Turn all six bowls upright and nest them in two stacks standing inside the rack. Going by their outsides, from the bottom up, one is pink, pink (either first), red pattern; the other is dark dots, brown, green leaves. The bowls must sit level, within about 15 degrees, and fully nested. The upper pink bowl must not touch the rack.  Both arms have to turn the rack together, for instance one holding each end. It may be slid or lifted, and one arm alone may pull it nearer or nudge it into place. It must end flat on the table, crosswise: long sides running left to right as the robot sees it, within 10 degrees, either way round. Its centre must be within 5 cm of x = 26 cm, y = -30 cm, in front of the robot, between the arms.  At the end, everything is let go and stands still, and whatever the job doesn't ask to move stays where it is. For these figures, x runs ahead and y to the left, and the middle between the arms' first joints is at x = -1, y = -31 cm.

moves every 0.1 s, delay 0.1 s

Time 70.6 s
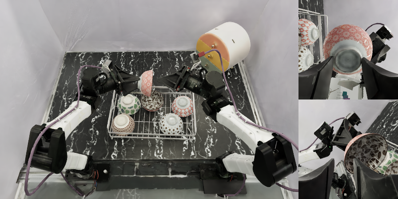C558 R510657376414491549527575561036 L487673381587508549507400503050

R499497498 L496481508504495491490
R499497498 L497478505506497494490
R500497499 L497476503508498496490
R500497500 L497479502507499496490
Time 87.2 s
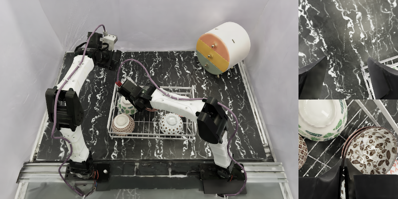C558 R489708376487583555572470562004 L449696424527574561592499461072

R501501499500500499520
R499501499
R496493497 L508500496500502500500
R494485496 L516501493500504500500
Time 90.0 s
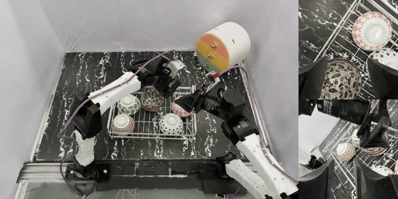C558 R529666358419508559551558563035 L521697387558574533551499414072

R504466480506486523500 L528508495500504501500
R498473483506487514500 L525509496500503501500
R493481486506488507500 L521511497500503501500
R493489489505491503500 L524510497500503501500
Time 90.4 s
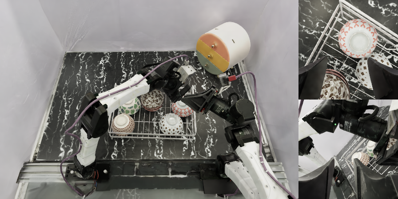C558 R532659355418487555535566567035 L530699383561574529544499410072

R494495492503493501500 L521509499
R494499495502494500500 L517511501500503501500
R495500496502495500500 L512512503
R497500497502496500500 L511513504500502501500
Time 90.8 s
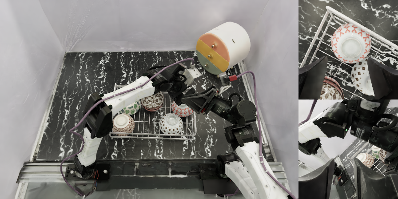C558 R531656353415484551530564571035 L536701380561574526541499409072

R498501499 L512513503
L513512503501503500500
L514510503501503499500
L514510504502503499500
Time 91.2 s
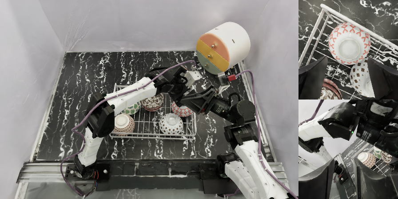C558 R530656352414483548528563572035 L537704379561576525540498408072

L513510504502503499500
L512510505501503499500
L510509505
L508509506
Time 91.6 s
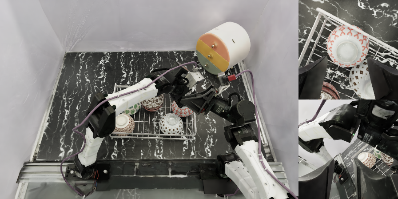C558 R530656352414483548528563572035 L538704379562575524538498408072

L507508506
L507507506
L506506506
L505502505
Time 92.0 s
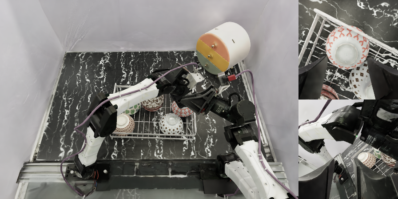C558 R530656352414483548528563572035 L539707379561575523537498407072

L503496504
L502492503
L501493502
L500496500
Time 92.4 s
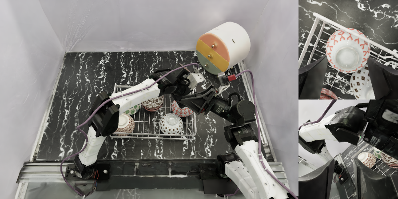C558 R530656352414483548528563572035 L541707380562575523537499407072

L499498499
hold
hold
hold
hold
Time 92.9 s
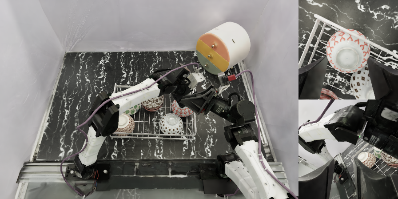C558 R530657352414483548528564572035 L541707380562574523537499407072

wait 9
L498504500500500498495
L497508500499500496495
L497513499499500496500
L500511500500500496500
